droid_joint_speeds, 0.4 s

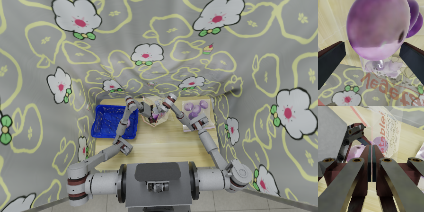R joints 159 -106 -119 -91 26 136 32, 436 -9 286, 32 10 -94, 34 -94 2, 1. L joints -114 -109 124 -109 -32 120 -154, 414 -2 177, -12 -52 -85, 99 4 -16, 77. Camera 63 -7 1347, 35 -1 -94, -3 -100 0

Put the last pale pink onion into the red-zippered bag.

[0.00, 0.00, 0.00, 0.00, 0.00, 0.00, 0.00, 1.00, -0.02, 0.00, -0.01, -0.03, -0.03, 0.04, -0.03, 0.01]
